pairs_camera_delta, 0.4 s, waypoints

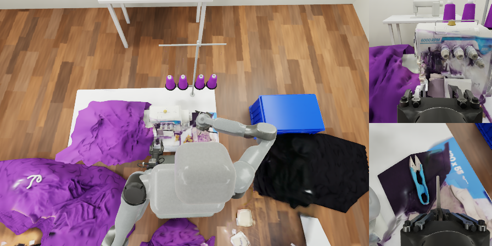R 142 37 1414, 7 15 99, 90 42 -12, 9. L -186 122 1279, 1 -72 69, 100 3 1, 49. Camera 1403, 1 -31 -95

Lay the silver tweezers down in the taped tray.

R: position x=-4 y=+35 z=+0 rotation rx=-0.4 ry=-1.0 rz=-3.0 grip=-9 | L: position x=+0 y=+0 z=+0 rotation rx=+0.1 ry=+0.0 rz=+0.0 grip=+1
